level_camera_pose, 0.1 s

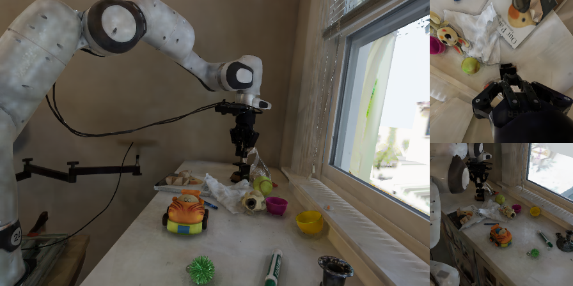R 112 157 889, -1 100 -1, -58 0 82, 32. Camera 266, 1 14 99, 100 -8 0
R528539472499600499442500582032

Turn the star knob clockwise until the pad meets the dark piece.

R527540471500600500497500600000
